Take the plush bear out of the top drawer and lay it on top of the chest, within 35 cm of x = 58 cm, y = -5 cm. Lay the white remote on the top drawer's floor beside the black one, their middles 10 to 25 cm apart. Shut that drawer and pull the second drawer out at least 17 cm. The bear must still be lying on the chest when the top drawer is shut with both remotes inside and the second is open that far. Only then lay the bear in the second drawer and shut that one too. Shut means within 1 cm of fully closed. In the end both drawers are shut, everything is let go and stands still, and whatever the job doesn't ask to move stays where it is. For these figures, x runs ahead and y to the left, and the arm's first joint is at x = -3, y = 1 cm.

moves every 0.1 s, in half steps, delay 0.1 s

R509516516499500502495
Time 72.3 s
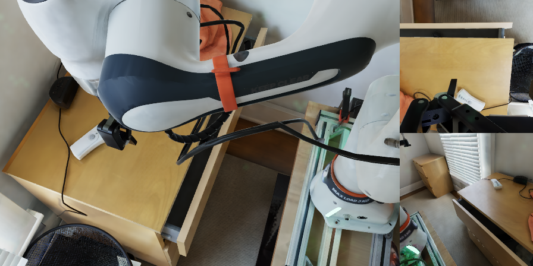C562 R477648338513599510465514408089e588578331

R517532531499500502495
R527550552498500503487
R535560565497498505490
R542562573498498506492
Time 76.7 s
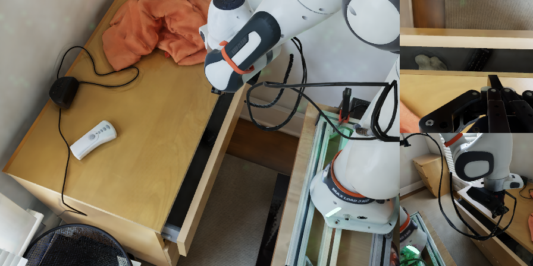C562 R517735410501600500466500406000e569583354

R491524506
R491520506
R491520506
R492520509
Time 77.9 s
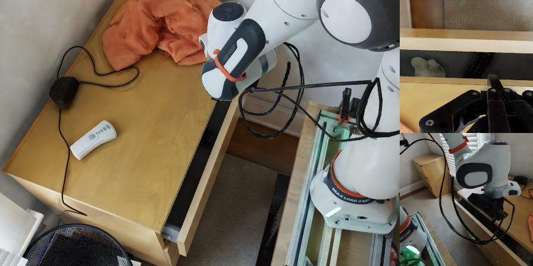C562 R517742410501600500467500406000e563586358

R495500507
hold
hold
hold
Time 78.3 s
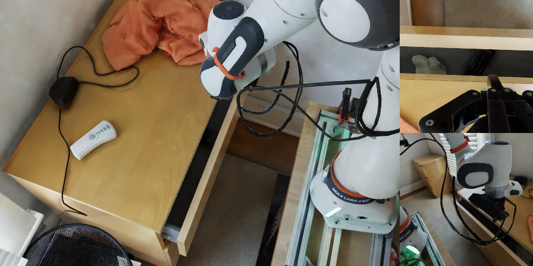C562 R516742411500600500467500406000e562586358

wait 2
R501516498
R504534498
R505562496
R508584498
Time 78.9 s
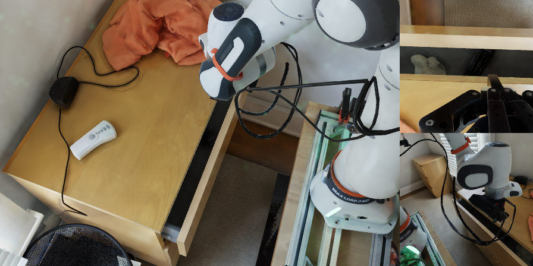C562 R516744411499600500467500406000e561587359

R508578498
R506576502
R502572504
R502568504
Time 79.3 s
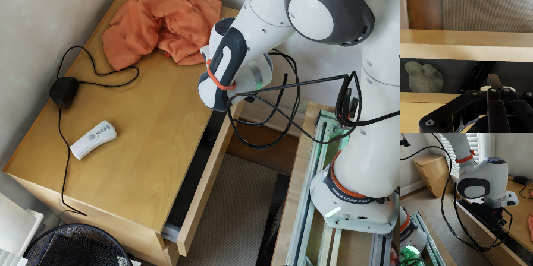C562 R517755410500600500467500406000e553593366

R503564502
R519552496
R536540490
R558524482499500497500
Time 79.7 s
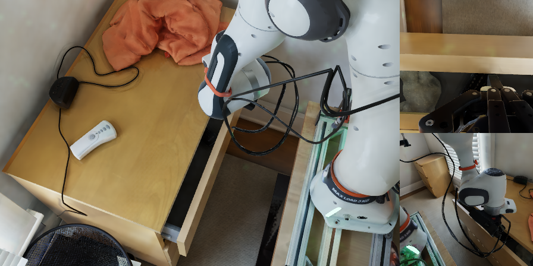C562 R519764409500600500467500406000e549598372

R579514474497500493500
R582506469496500492500
R601504458495500487500
R615500453492500483500
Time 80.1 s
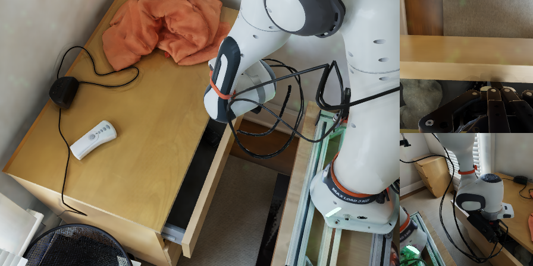C562 R524766409501600500467500406000e549600375

R618496452492500480500
R624492449492498480500
R625488445491498477500
R623484444490498479500
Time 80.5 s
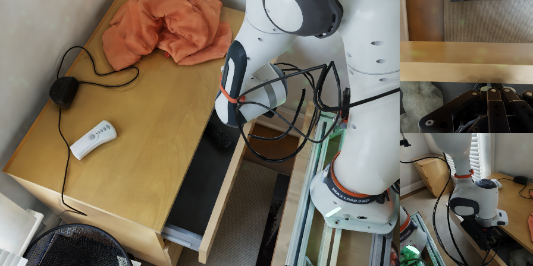C562 R537768405508600498466501406000e549600374

R623480444489498478500
R622478443489498478500
R603478449490500483500
R594476451490500486500
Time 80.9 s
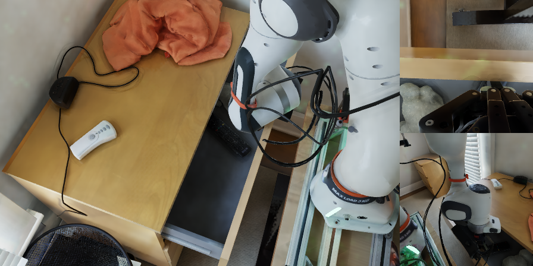C562 R551769400517598496467502406000e548600373

R589476452491500489500
R573476458493498493500
R559476463493498495500
R524472475
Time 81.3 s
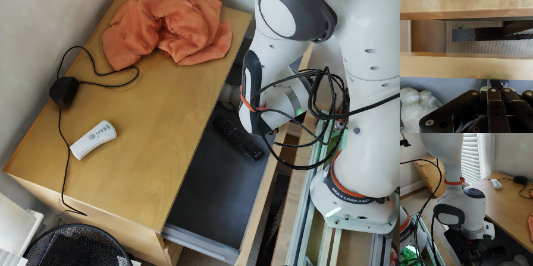C562 R561769396522597493466501406000e548599372

R493468488
R457462502500500507514
R432458511501500513514
R413454518504502519533
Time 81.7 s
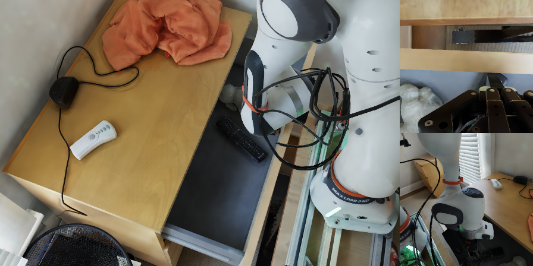C562 R560767397522597494468501405008e549598371

R404454519505504525523
R432460511504504519521
R438458516504506519534
R443456517505506521525
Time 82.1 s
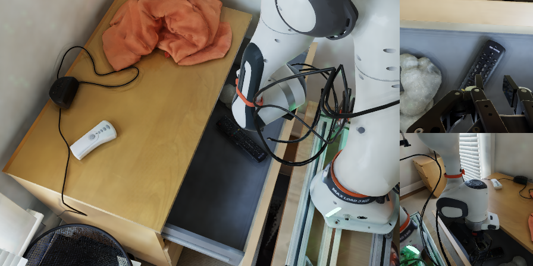C562 R548764400512599496469500405034e553595370

R449462514505504518521
R455460513506502516536
R462462513504502515526
R466462511505502513521
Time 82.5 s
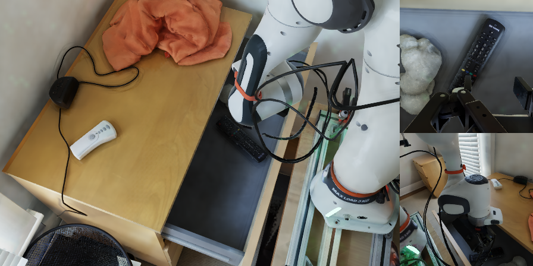C562 R540760402503600499467500406060e558593371

R472464510504500512516
R479468510503500509506
R483470508504500508510
R485472507503500507511
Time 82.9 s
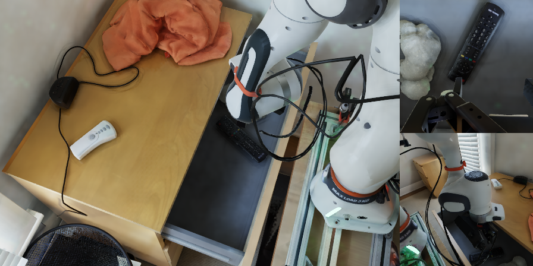C562 R535758404498600500467499406079e562591372

R487474505504500505509
R487474505504500505500
R489476505504500505500
R493478503
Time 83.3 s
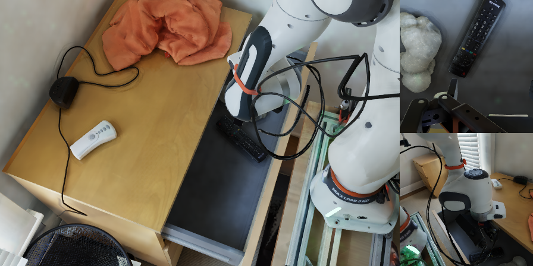C562 R532756405495600501466499406088e563591372

R500482500
R503482499
R503484499
R504484498
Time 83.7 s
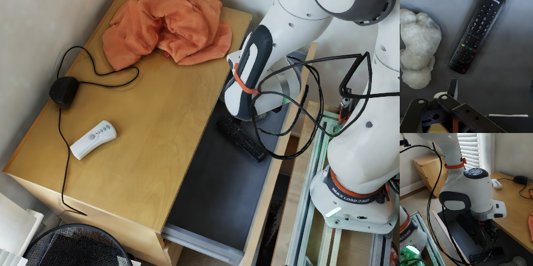C562 R532755405493600502466499406088e564590372

R504486498
R506488495
R507492493
R507496493
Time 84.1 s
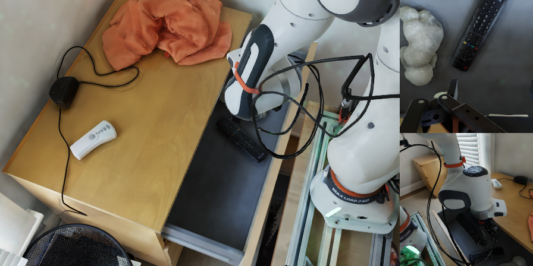C562 R531754406493600503466500406088e565590371

R505500493
R502502497
hold
hold
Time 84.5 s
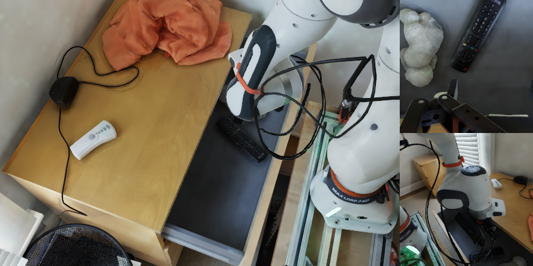C562 R532753405493600503466501406088e565589370

hold
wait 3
R503514517500506500500
R509526530499510502500
R519546550499518502500
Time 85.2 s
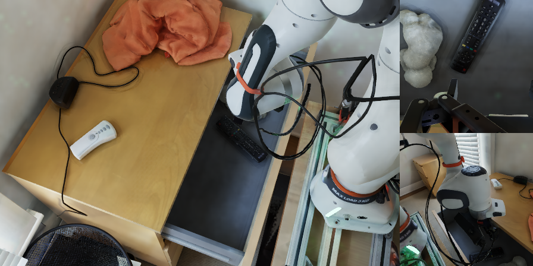C562 R533753405493600503466500406088e565589370

R526566564498524503500
R524576565498524503500
R520584570499526504500
R516590572501526503500
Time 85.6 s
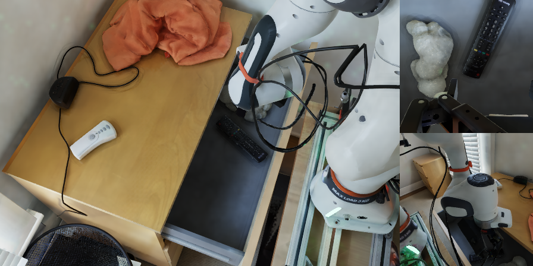C562 R537758413493600502456498410088e567593378

R514586568502524504500
R514588572503524502500
R513588577503526502500
R511584573504524501500
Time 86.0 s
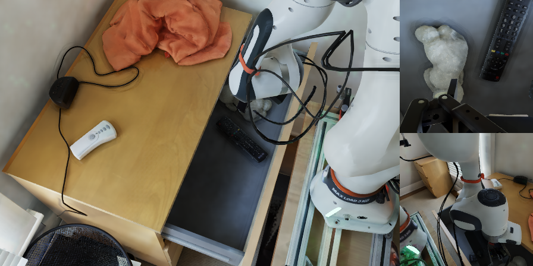C562 R540767422492600502446497416088e567601389

R505580571504522501500
R502574564506520499500
R500568556506516499500
R502562547506514499500
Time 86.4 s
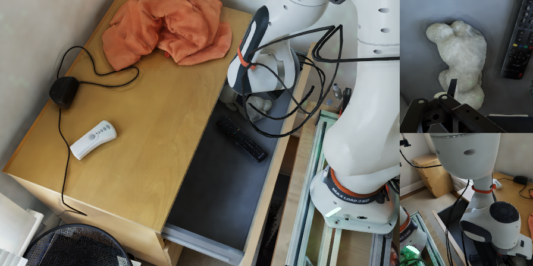C562 R541774432492600503439497421088e566609396

R503556538504512498500
R502548528504512498500
R503544524504510498500
R504540519504508498500
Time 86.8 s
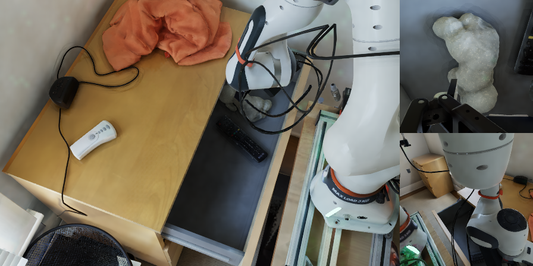C562 R541778437492600504436497423088e566613400

R505540518504508498500
R506540516502508497500
R506540516502508497500
R507538512502508497500
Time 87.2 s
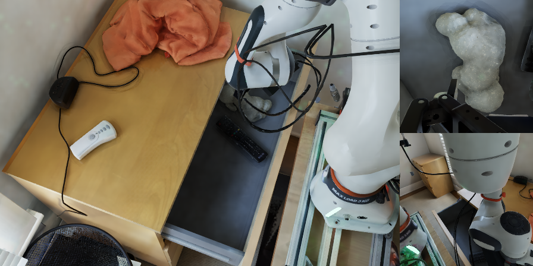C562 R541780440491600504435498424088e566615401

R505534506502506497500
R504530501502506497500
R506528499502506497500
R506526499502506497500
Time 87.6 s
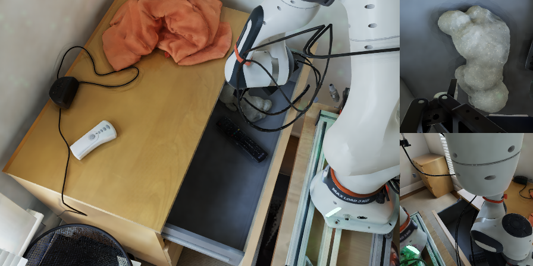C562 R541781441491600505434498425088e565617402

R506526499502504497500
R503524499
R502518501
R501510503
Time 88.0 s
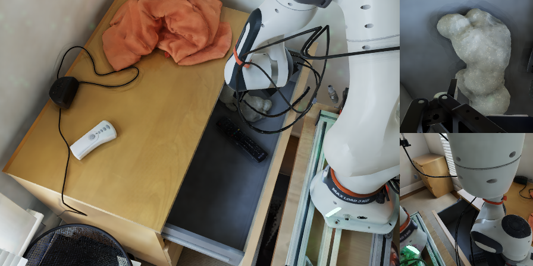C562 R541783441493600505433499426088e564618403

R501504503
R502498504
R502494501
R500494500
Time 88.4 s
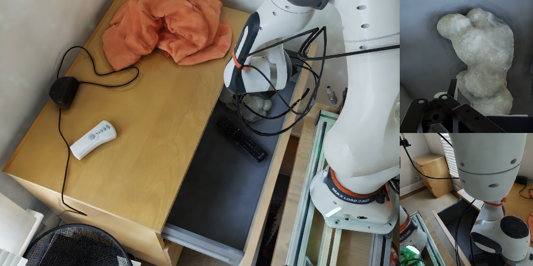C562 R541785441493600506432500426088e563620403

R501494498
R501494498
R501494498
R501494498
R501494498
R501494498
R501494498
R501496498
R501496496
R501498496
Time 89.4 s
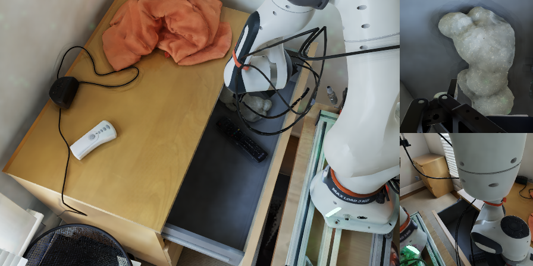C562 R541785442493600506432500426088e563620403

R502498494
R500498493
R499498494
R498498496
hold
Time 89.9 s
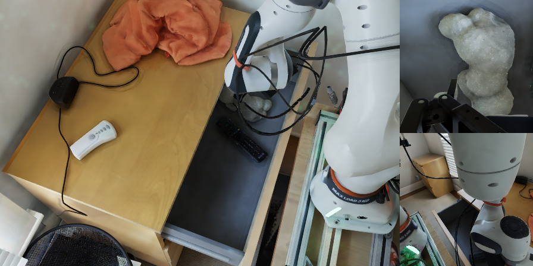C562 R542784441493600506433500426088e563620403

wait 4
R500522500500498500500
R499542502499496502500
R498562503
R498578506
R495576514
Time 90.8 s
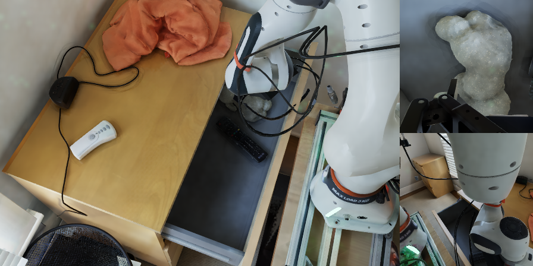C562 R542786440493600505434499425088e564621404

R492574519
R489568519
R489562519
R491556520
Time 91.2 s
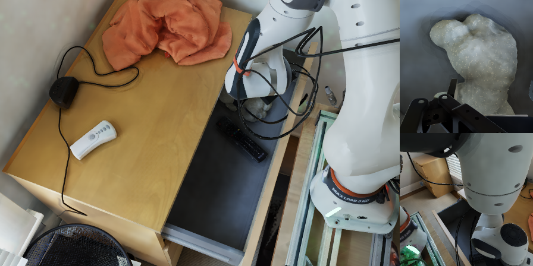C562 R542793439493600503434497425088e564627407

R492552519
R492546519
R493544517
R493544517
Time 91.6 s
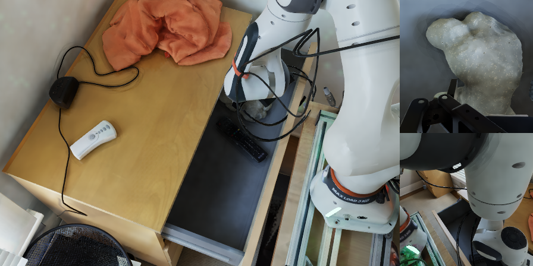C562 R541797440492600503434497425088e563631409

R494542515
R497538515
R497534515
R498530513
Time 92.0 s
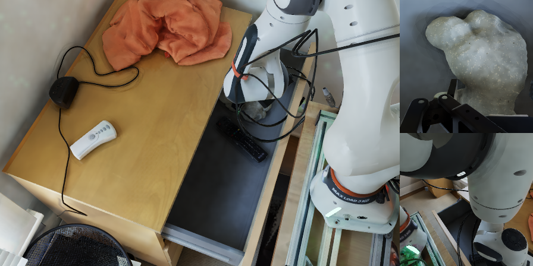C562 R541799440492600503434497425088e563633409

R498528513
R498526513506498499460
R498526513506498499460
R499524509504498498460
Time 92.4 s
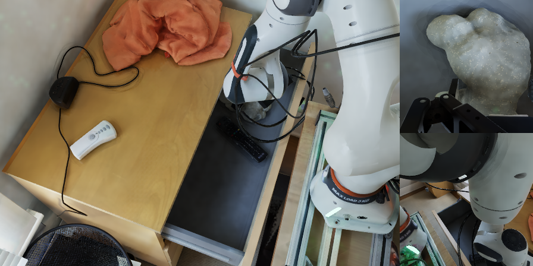C562 R541800441492600504434498425081e563634410

R500520507503498499460
R499516504501498498460
R501514506501498498460
R499514504501498498460
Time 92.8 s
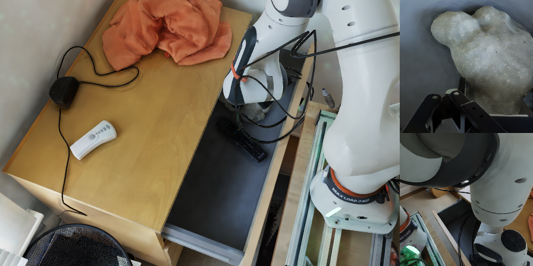C562 R540801442492600505434498425069e563635410

R499514504
R501514503
R501514503
R501514503
R501514503
R501514503
R501514503
R501514503
R501514503
R501514503
R501514503
R501514503
R502496501
R504480498499498497490
R506460495499498494490
R507442490497498493490
R511432466497490493490
R515428440497480493490
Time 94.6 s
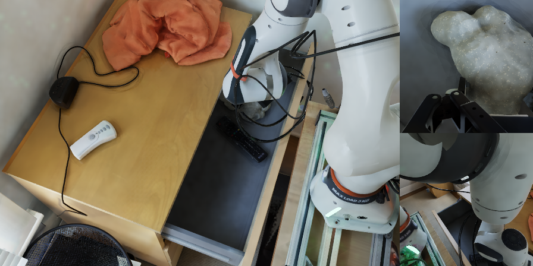C562 R540799442492600506435499424069e562634409

R520426414498472492490
R524426400500464493490
R524426400503464492490
R527426400503462492490
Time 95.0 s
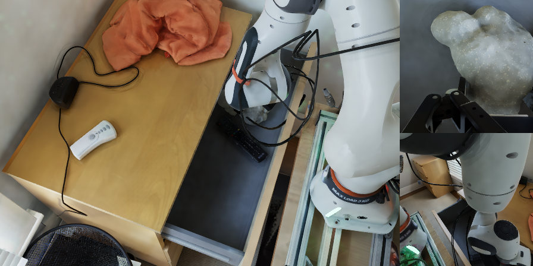C562 R540793433493600505445500417069e561627406

R527424400503462492490
R527426407505462493490
R529416401506456492490
R529406394506452492490
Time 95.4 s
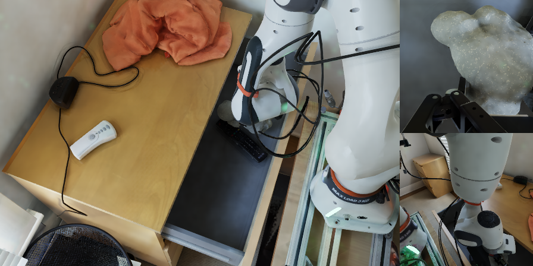C562 R541787419494600505461502408069e558621401

R525376403506448492490
R522350415506446492490
R519370448505462493490
R520356460502464494490
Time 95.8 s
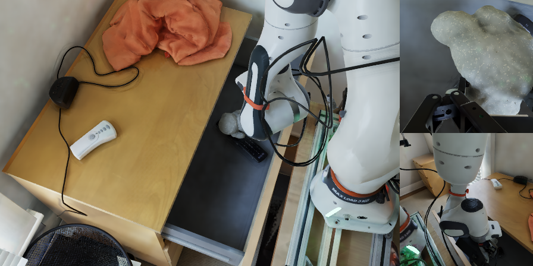C562 R542776407495600506486505401069e556610392

R520348463500462493490
R519336465498458492490
R518324464500458493490
R520362468502470494490
